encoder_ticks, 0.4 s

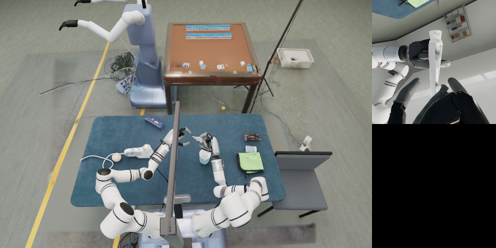R joints 27 -100 22 -93 -79 84 23, 431 -119 301, 30 90 30, 83 -41 38, 14, tips -14 99 112, -31 114 141, -28 70 86, -43 79 73, -62 80 69. L joints -51 -95 -35 -97 66 53 2, 436 -59 312, -15 -99 -4, 91 -16 38, 45, tips 20 89 123, 43 126 146, 33 79 77, 44 85 63, 57 82 49. Camera -139 -34 1310, 56 -1 -83, -4 -100 -1
2360,914,2296,990,1151,3003,2311,14,-14,99,112,-31,114,141,-28,70,86,-43,79,73,-62,80,69,1469,973,1652,945,2794,2652,2074,45,20,89,123,43,126,146,33,79,77,44,85,63,57,82,49

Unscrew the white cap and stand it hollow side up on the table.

2436,851,2370,1039,1102,3063,2336,0,-14,99,113,-31,114,141,-28,70,86,-43,79,73,-62,80,69,1466,906,1611,850,2747,2852,2316,55,20,90,123,43,127,146,33,79,77,44,85,63,57,82,49
